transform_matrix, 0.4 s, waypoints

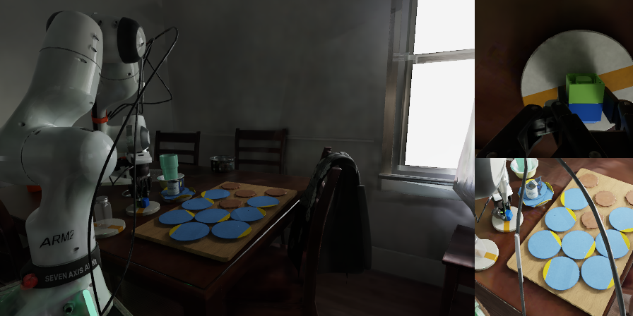R 373 430 35, -1 0 -100, 84 54 -1, 41. Camera -123 -622 437, 69 69 -21, 70 -71 -4
matrix: -0.538 0.843 -0.013 0.373 0.843 0.538 -0.002 0.430 0.005 -0.012 -1.000 0.035; gripper: 0.041

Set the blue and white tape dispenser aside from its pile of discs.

matrix: -0.538 0.843 0.000 0.372 0.843 0.538 -0.003 0.429 -0.002 -0.002 -1.000 0.036; gripper: 0.058
